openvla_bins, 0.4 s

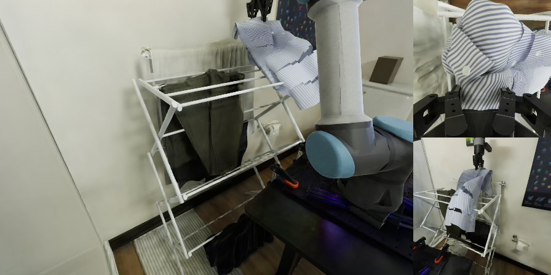R 232 -513 894, 7 90 42, 54 32 -78, 45. Camera 459, -1 -86 -51

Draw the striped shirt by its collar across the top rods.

128 128 128 128 128 128 18
